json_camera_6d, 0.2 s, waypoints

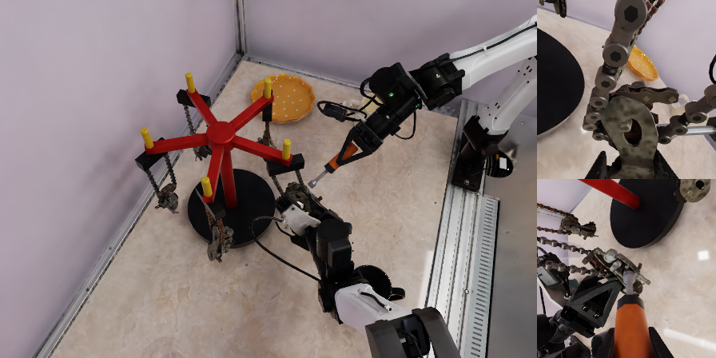R 163 -43 869, -68 67 31, 29 -14 95, 24. L 84 55 882, -22 -64 74, 70 -63 -34, 35. Camera 885, 0 -55 -83
{"right": {"position": [0.163, -0.043, 0.869], "rotation": [-0.675, -0.730, 0.106, 0.295, -0.135, 0.946], "gripper": 0.024}, "left": {"position": [0.084, 0.055, 0.882], "rotation": [-0.682, -0.441, -0.583, 0.699, -0.629, -0.340], "gripper": 0.035}}

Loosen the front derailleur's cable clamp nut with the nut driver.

{"right": {"position": [0.164, -0.042, 0.868], "rotation": [-0.690, -0.718, 0.094, 0.276, -0.140, 0.951], "gripper": 0.000}, "left": {"position": [0.084, 0.055, 0.882], "rotation": [-0.682, -0.442, -0.582, 0.698, -0.631, -0.339], "gripper": 0.000}}
